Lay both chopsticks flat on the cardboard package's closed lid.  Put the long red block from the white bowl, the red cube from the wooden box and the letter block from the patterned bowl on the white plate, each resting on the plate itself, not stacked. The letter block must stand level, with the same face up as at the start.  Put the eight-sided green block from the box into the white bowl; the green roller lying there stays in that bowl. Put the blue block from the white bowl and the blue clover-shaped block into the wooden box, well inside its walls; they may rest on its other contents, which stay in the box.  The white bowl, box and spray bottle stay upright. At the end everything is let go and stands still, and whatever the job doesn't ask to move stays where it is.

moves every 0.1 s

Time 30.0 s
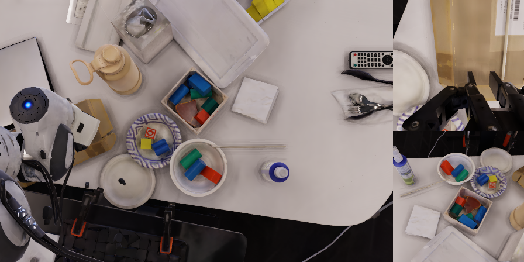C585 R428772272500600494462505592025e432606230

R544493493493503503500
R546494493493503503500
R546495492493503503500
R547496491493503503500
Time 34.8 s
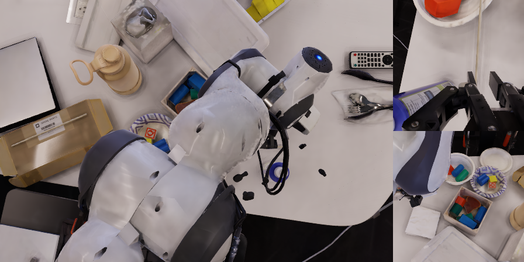C585 R538777266475588459484539591025e489633239

R508507497
R507507498
R504506499
R502504501
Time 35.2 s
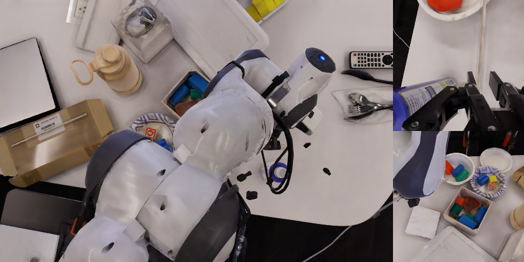C585 R540778265475587457484540590025e490636239

R499501502
R498499502
R498498501
R498498500
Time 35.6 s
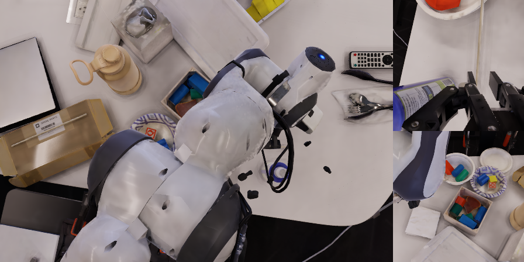C585 R540779266475587457483540590025e491637239

R499498499
R499498499
R499498499
R499498499
R498498500
R498498500
R498502499
R498506498
R498511496
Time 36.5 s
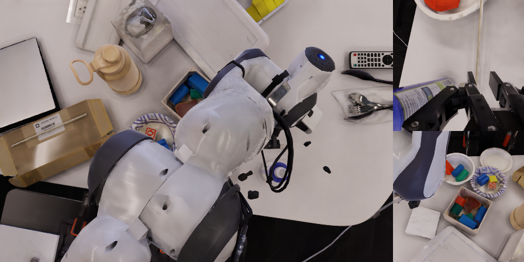C585 R540780266475587457484540590025e491637239

R497514494
R498515495
R499516495
R500517496
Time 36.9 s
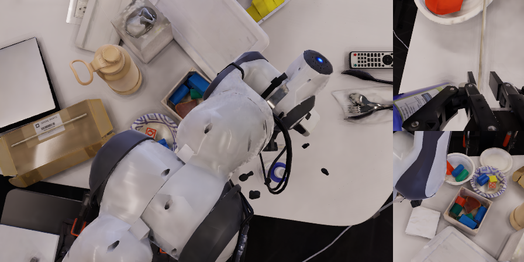C585 R538781264473586456483541590025e491638239

R501516497
R501515497
R500514496
R499513496
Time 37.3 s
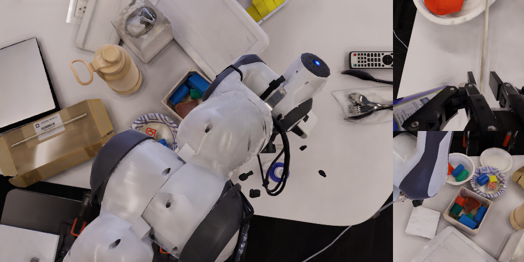C585 R538783263473586456483541590025e491638239

R500512497
R501510499
R503509500
R503508501
R503508501
